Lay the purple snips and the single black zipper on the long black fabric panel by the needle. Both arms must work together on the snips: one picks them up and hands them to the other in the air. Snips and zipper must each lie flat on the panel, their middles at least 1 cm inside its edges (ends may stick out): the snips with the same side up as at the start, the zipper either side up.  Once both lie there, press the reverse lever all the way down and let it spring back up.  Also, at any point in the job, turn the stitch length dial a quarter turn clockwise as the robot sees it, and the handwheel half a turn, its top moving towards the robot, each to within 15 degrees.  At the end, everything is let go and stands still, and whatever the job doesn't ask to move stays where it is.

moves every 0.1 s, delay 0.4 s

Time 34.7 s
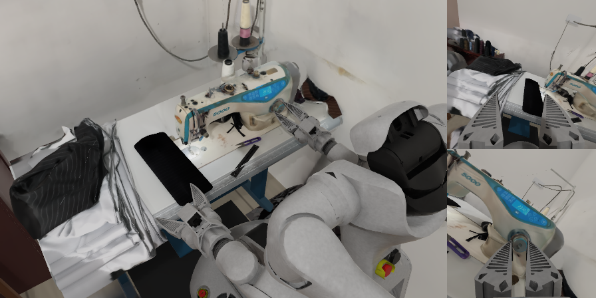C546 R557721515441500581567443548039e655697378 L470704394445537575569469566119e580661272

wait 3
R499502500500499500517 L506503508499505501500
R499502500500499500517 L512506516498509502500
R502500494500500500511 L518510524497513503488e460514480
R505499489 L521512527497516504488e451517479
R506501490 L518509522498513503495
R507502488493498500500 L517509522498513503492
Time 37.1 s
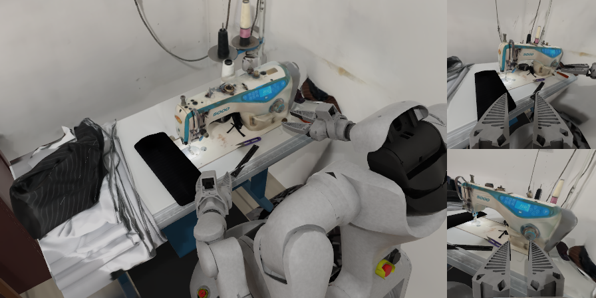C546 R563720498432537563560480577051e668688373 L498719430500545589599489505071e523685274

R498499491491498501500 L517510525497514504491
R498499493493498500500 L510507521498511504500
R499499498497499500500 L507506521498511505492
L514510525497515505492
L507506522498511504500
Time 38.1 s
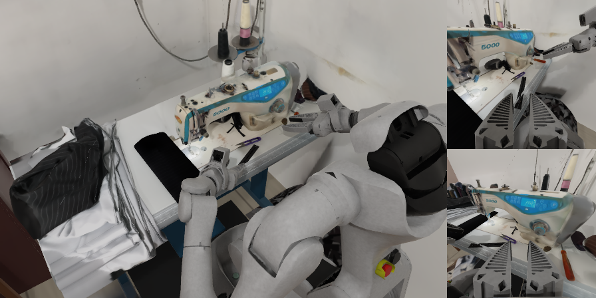C546 R561718490428550548555500583046e667690382 L516729451534554577592497461042e488686302

L503511514500501501500
L503508512
L501504510501501501500
L500505507
L499505506
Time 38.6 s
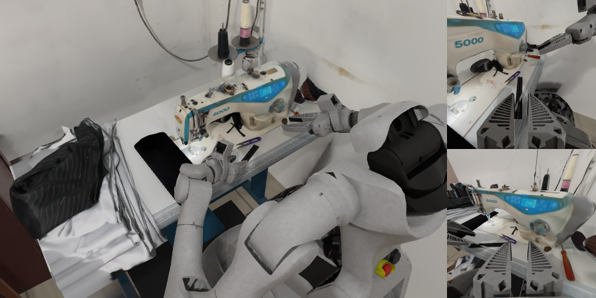C546 R561718490428550548555500583046e667690382 L520734459542557571586500449036e481684315

L500505505
L500504504
L500505504
L500505504
L499504504
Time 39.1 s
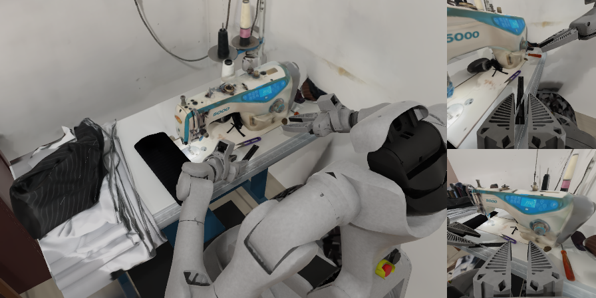C546 R561718490428550548555500583046e667690382 L520737463542557570586501448036e481685318

L499502503
L499501502
hold
hold
L500502502
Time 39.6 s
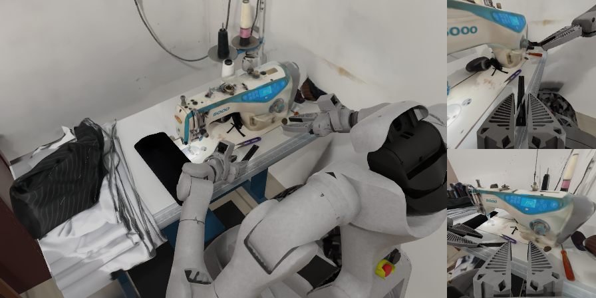C546 R561718490428550548555501583046e667690382 L520739464542557570586500448036e481686320

L501504502
L501505502
L501506502
L501506502
L501505501
L500505501
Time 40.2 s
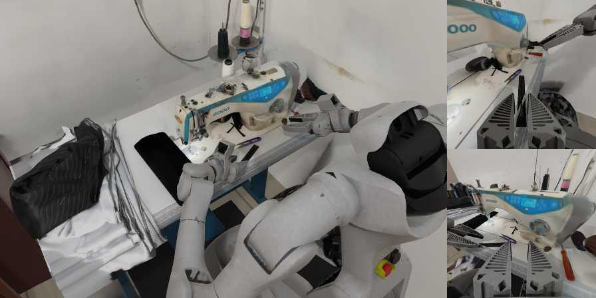C546 R561718490428550548555501583046e667690382 L521740465542557571586501448036e481686320

L500507501
L500505500
L501505500
L500506500
L500505500
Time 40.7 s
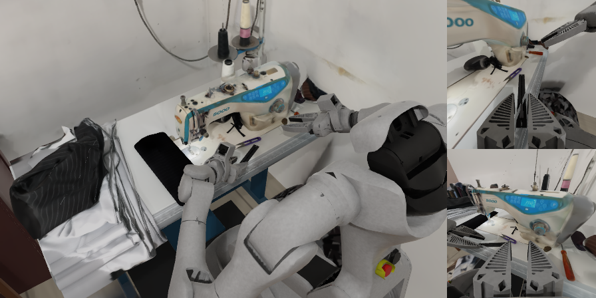C546 R561718490428550548555501583046e667690382 L521743465542557571586501448036e482687321

L500505500
L501506500
L500505499
L500500500
hold
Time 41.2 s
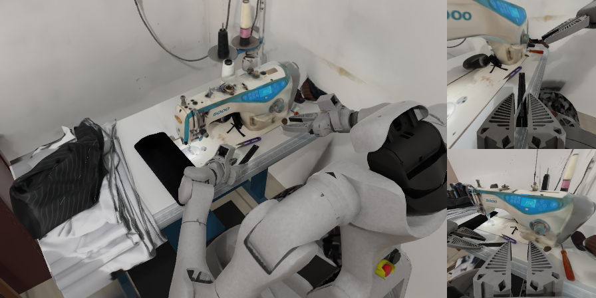C546 R561718490428550548555501583046e667690382 L521745466542557571586501448036e482687321

hold
hold
L501502500
L501502500
L500502499501500500465
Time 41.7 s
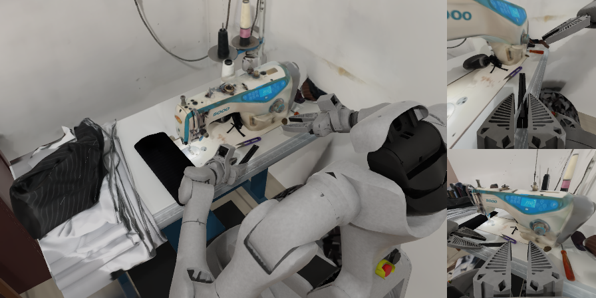C546 R561718490428550548555501583046e667690382 L521745466542557571586501448036e482687321

L499502499501500500465
L500500500500500500480
L500500500500500500480
L499500500500500500480
hold
hold
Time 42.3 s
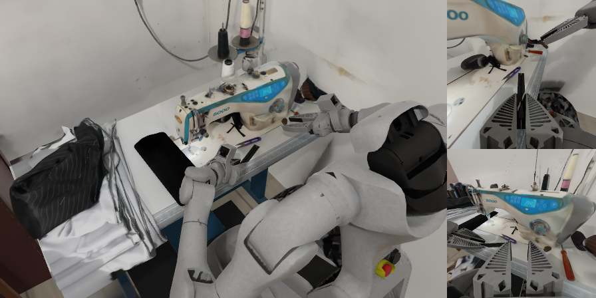C546 R561718490428550548555501583046e667690382 L522745466543556571585501448021e483687321

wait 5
L500495500
L499490501
L498480502
L498471504
L499479503
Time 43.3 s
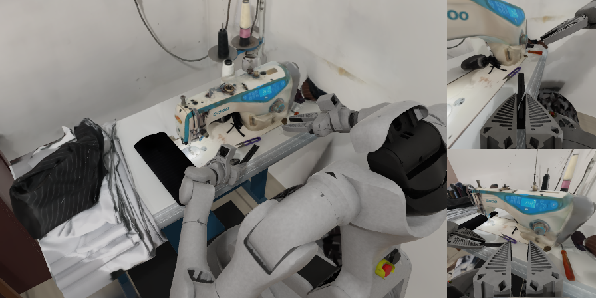C546 R561718490428550548555501583046e667690382 L522745466543556571585501448021e482687321

L500491501
L501498500
L501498500
L501498500
hold
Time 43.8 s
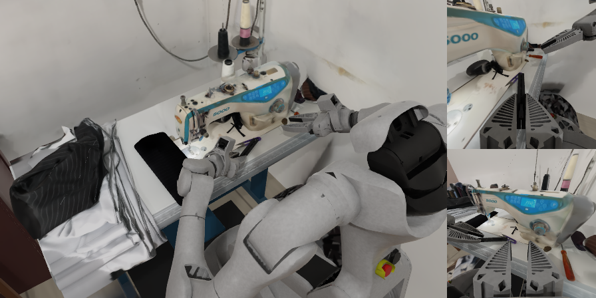C546 R561718490428550548555501583046e667690382 L521737467543556571585501448021e481686322

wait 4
L487498498500495500490
L473496496500491500490
L468498492499489500490
L467499491499488500490
L467499491499488499490
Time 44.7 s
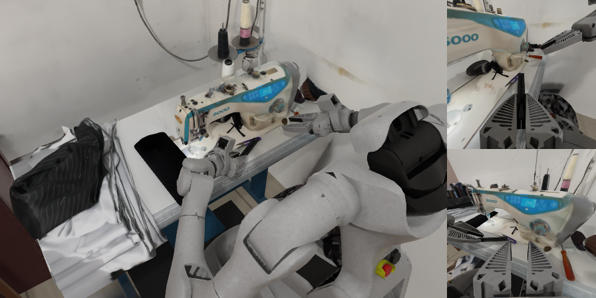C546 R561718490428550548555501583046e667690382 L520736467542556571586501449021e481686321

L483501494499493499490
L482501495499493500490
L472498495500489500490
L466497494500487499490
L484501495499493499490
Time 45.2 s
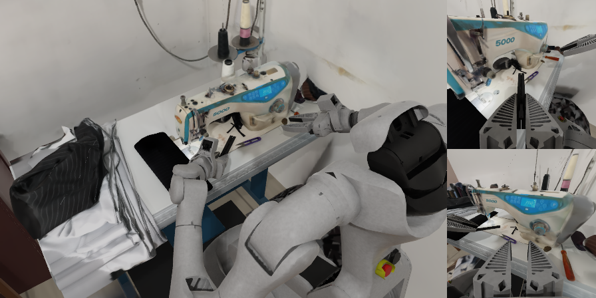C546 R561718490428550548555501583046e667690382 L503733464527556578594501466021e484687314

L482502499499493500490
L471502501500490500490
L464501502500488500490
L464505503499487499490
L462505505499487500490
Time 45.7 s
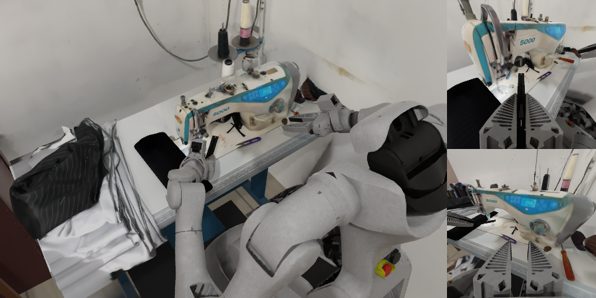C546 R561718490428550548555501583046e667690382 L490732462515557581598501481021e487689311

L462504506500487500490
L476502504500492500490
L477503504500492500490
L466504505499489501490
L462504506499487500490
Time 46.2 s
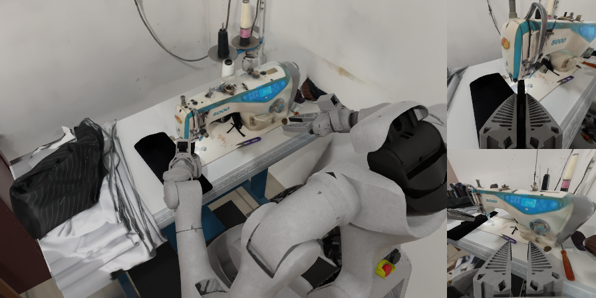C546 R561718490428550548555501583046e667690382 L473732463498557582600500502021e491692314

L476502504500492500490
L480504504500493500490
L476506504500492501490
L477505505500492501490
L483504504500494500490
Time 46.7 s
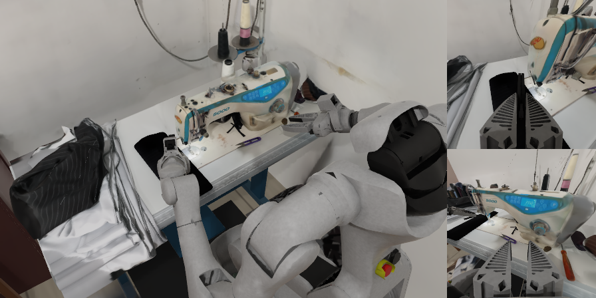C546 R561718490428550548555501583046e667690382 L459733466485557580598500519021e494695319

L489506504500497500490
L493509503
L494509502
L496508502
L498505502
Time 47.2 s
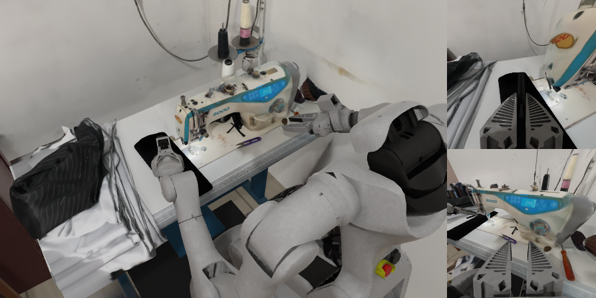C546 R561718490428550548555501583046e667690382 L450736467476558578596500529021e496697324

L499505502
L499506502
L499506502
L499506502
L499505502
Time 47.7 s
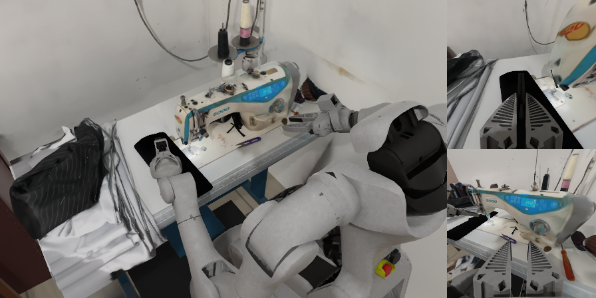C546 R561718490428550548555501583046e667690382 L448739468476558578595500530021e496697324

L499503501500500501518
L499501501500500501518
L500501500500500501517
hold
hold
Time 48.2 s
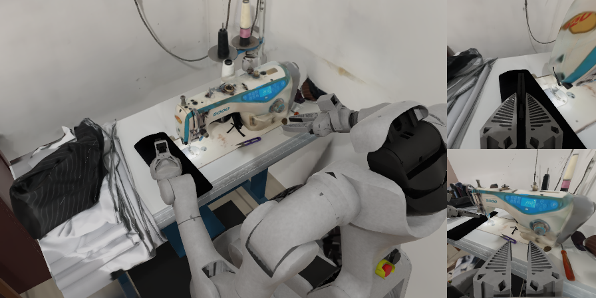C546 R561718490428550548555501583046e667690382 L448741469476558578595500530021e496697324

hold
hold
hold
hold
hold
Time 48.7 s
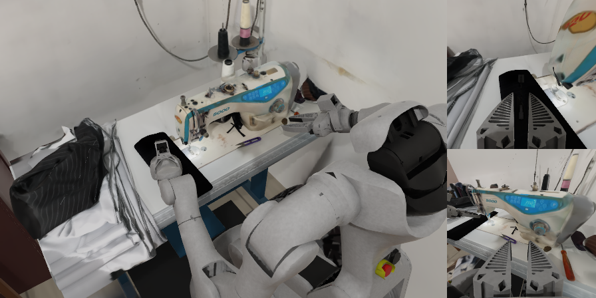C546 R561718490428550548555501583046e667690382 L448741469475557578595500530038e496697324

hold
L500493499
L501486497
L505478490499504500500
L509473485499508500500
L519480484498511500500
L529490485497513500500
L530495487497512500500
L532498488497511501500
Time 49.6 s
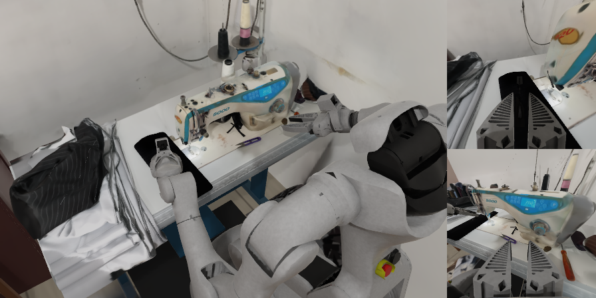C546 R561718490428550548555501583046e667690382 L450735467478558579597501526038e495696323

L536500489498511500500
L538501488498511500500
L526500492498508500500
L527499496498509500505e488490495
L533500497498511500505
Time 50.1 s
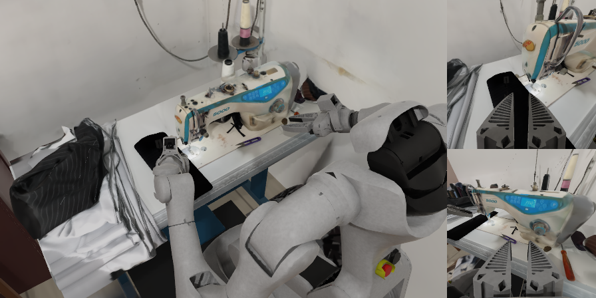C546 R561718490428550548555501583046e667690382 L464731461493560579600502506038e488691316

L536498497498512501500
L536498505498512500500
L534499513498512500500
L530499516498511501500
L516496511500507501500
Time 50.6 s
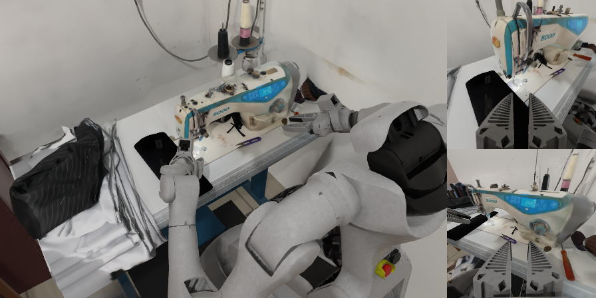C546 R561718490428550548555501583046e667690382 L480732458507563577599502489041e484687313

L514497513500506501500
L523501517499509500500
L527499522499511500500e485486532
L514496518500507501500e488488524
L514495517499507501500
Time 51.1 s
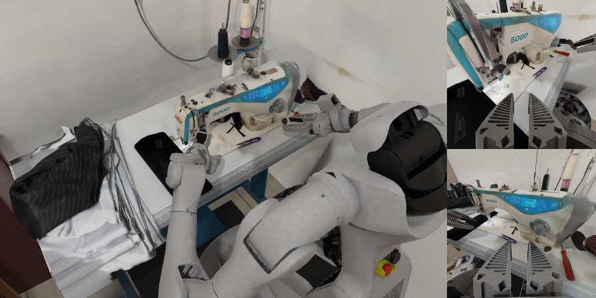C546 R561718490428550548555501583046e667690382 L496732463520566573596502471041e478683321

L524499519498509501500
L527497524499510501500
L516494518500507500500
L516495518500508500500
L523500521499510501500
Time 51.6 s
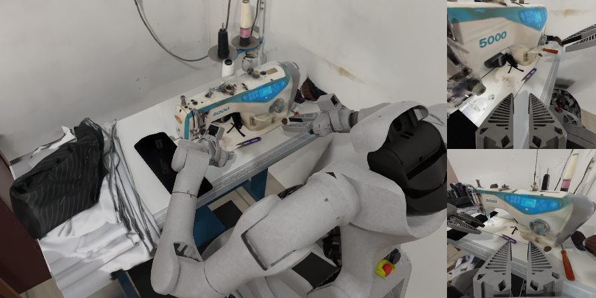C546 R561718490428550548555501583046e667690382 L509735471531568566590501456041e473678333

L525498524499511501500
L514494517500506500500
L507496518501503500500
L507503518
L508503517500502500500
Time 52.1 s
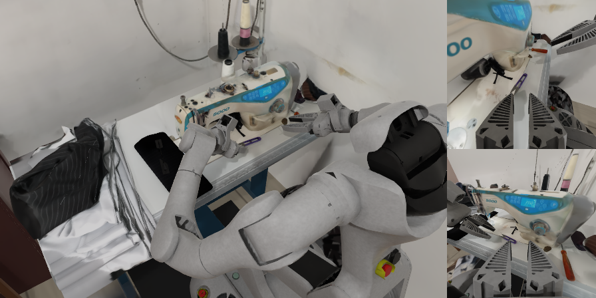C546 R561718490428550548555501583046e667690382 L521737480541571557581500441041e472674348

L507501514
L505499511
L503501509
L501502508
L500501507
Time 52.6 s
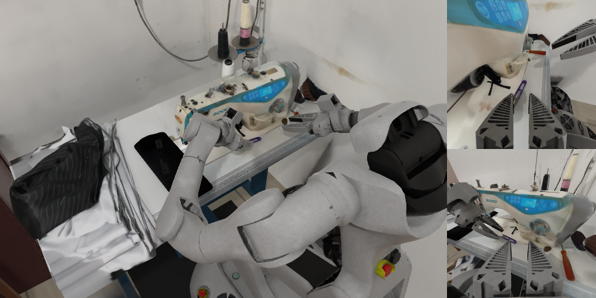C546 R561718490428550548555501583046e667690382 L526738488544571555578500437041e474671359

L500500507
L500501507
L500501506
L499501506
L499500504
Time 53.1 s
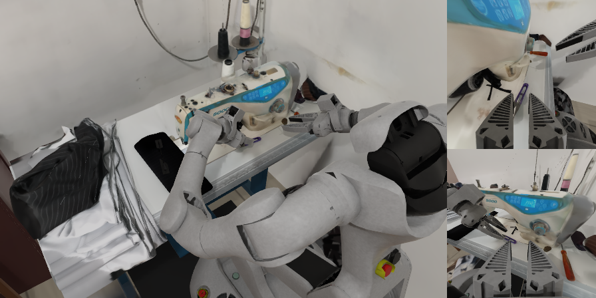C546 R561718490428550548555501583046e667690382 L527739491545571555578500437041e476670363

L500499502
hold
hold
hold
hold
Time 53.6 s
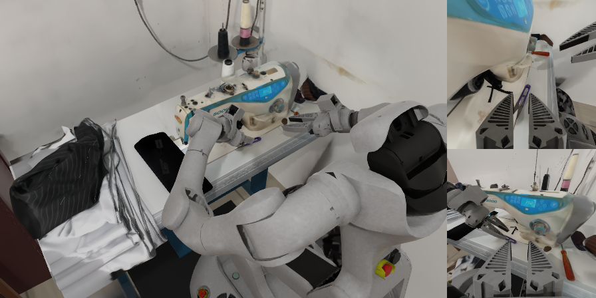C546 R561718490428550548555501583046e667690382 L527740494545571555578500437041e477670364

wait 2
L499502500
L499505499
L500506499
L500507498
L500507499500501500500
L500507499
L500506499
L501505499
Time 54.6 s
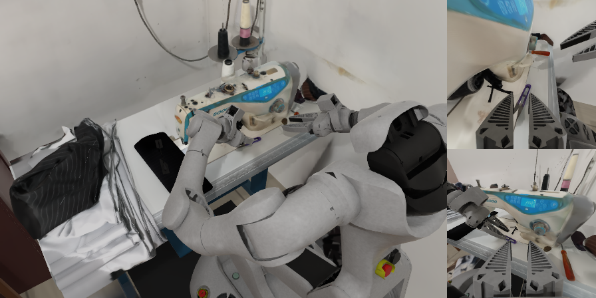C546 R561718490428550548555501583046e667690382 L527741494545570555578500437041e477670365

L501505499
L501505499
L501506499
L501504499
L501504500
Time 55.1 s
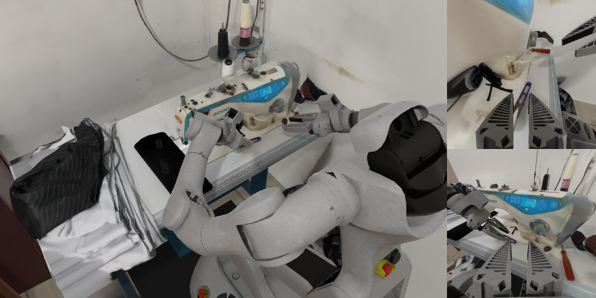C546 R561718490428550548555501583046e667690382 L527743494545571555577501436041e477670364

L501506500
L501505499
L500500500
hold
hold
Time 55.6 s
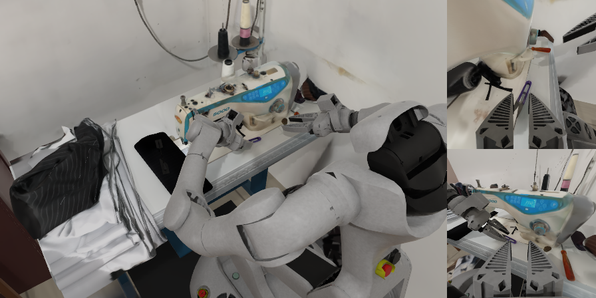C546 R561718490428550548555501583046e667690382 L527745494545570555577501436041e477671365

hold
L500501499500500500460
L500501500500500500460
L500501500500500500478
L500501499500500500481
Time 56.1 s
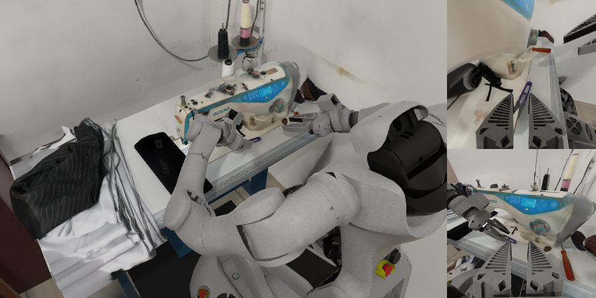C546 R561718490428550548555501583046e667690382 L527745494545570555577501436041e478670365

L500501499500500500481
L500501499500500500481
L501496498
L501492497
L502481496
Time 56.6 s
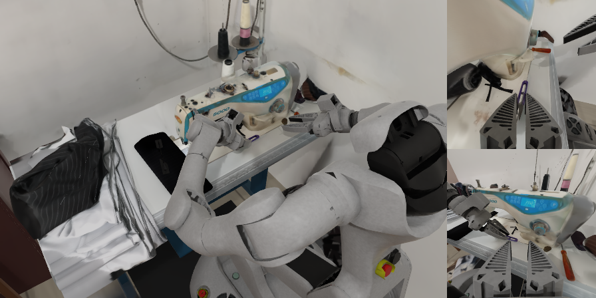C546 R561718490428550548555501583046e667690382 L527745494545570555577501436021e478670365

L503471495
L503479497
L501491499
L501497500
L501497500
L501497500
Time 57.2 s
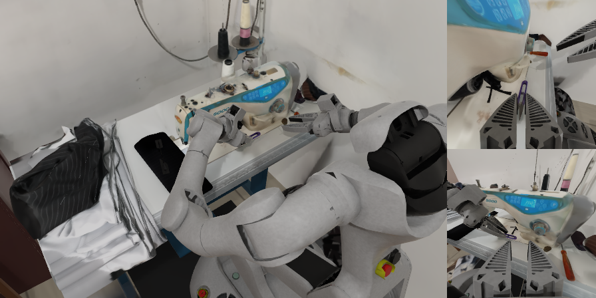C546 R561718490428550548555501583046e667690382 L528738492545571555577501436020e476670364

L501497501
L501498501
hold
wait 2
R494498497500495499500 L495492490499501501490
R487496495500491499500 L490485480498502503490
